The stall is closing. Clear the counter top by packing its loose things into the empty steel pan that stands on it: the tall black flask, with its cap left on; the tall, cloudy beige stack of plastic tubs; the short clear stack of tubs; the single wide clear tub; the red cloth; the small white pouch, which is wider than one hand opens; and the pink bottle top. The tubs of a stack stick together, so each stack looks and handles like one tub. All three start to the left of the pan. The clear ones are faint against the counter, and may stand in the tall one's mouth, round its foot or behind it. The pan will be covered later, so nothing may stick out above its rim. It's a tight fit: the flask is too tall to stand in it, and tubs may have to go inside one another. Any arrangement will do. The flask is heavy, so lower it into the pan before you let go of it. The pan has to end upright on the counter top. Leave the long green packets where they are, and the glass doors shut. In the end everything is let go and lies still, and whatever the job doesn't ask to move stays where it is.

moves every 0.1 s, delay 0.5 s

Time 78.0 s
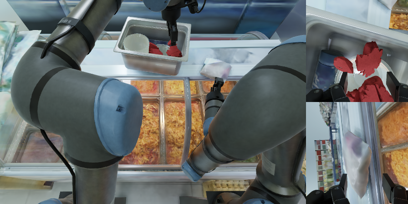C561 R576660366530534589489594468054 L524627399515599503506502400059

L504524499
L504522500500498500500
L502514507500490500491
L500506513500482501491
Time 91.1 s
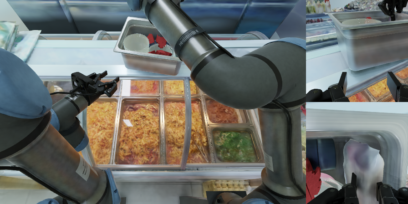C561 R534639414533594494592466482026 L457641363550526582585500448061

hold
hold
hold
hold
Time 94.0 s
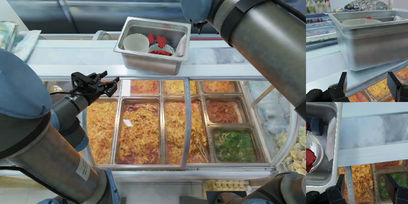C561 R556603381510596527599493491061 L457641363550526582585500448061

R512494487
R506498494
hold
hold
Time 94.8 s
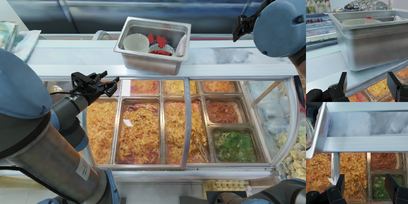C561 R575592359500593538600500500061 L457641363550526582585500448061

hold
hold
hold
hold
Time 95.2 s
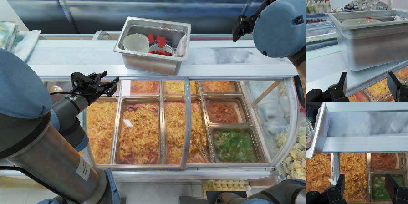C561 R575592359500593538600500500061 L457641363550526582585500448061

hold
hold
hold
hold
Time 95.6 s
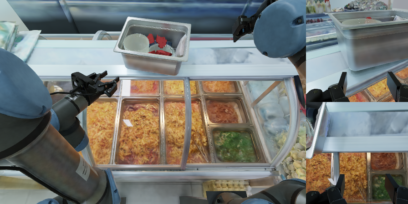C561 R576592359500593538600500500061 L457641363550526582585500448061

done
